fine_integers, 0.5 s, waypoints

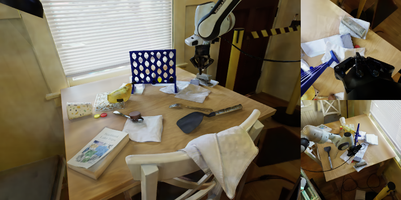R 617 -115 113, 6 -12 -99, -97 -23 -3, 0. Camera 160 718 459, 64 -60 -48, -71 -70 -7
61664,-11548,11299,24164,-19086,1841,44

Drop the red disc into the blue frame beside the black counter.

60505,-14230,5250,24583,-19546,25,47
